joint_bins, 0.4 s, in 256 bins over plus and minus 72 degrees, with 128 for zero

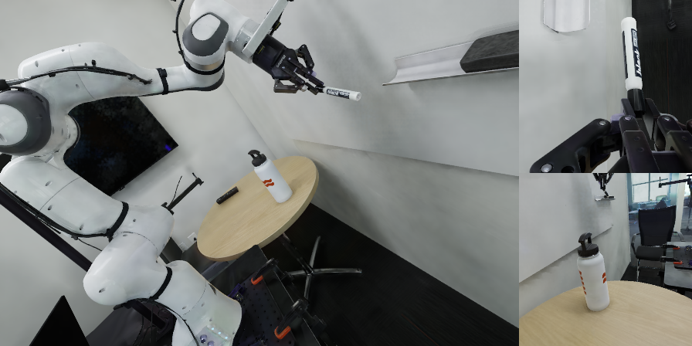R joints -33 -11 36 -119 -21 125 -74, 579 -36 453, 29 -39 -88, -95 0 -31, 17. Camera 261 -606 593, 13 92 -36, 77 -32 -55

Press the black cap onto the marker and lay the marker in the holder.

122 132 128 131 114 138 141 1
